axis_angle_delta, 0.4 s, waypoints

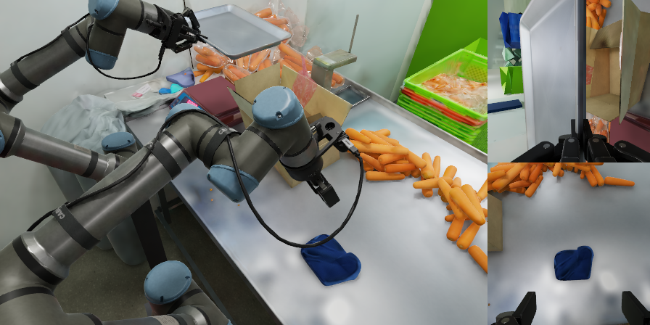R 376 -357 418, 48 1 -88, 0 -100 -2, 88. L 321 201 570, 85 13 -51, -50 -8 -86, 7. Camera -12 -742 991, 33 65 -69, 89 -45 0

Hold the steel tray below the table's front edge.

left position: -0.9 -2.1 1.5; rotation: -0.17 -0.98 -0.05 0.1; gripper: 0.0
